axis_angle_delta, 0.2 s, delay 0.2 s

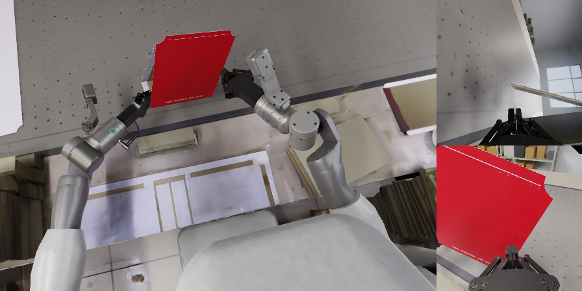R 515 -48 214, 84 47 -26, 49 -87 -1, 0. L 548 140 126, 66 -71 -25, 5 -30 95, 2. Camera 128 52 840, 31 -7 -95, -22 -98 0

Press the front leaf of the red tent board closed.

right position: 2.7 0.5 -0.1; rotation: 0.00 0.06 -1.00 1.6
left position: 4.4 -2.1 -1.5; rotation: 0.31 -0.02 -0.95 5.6; gripper: 0.0
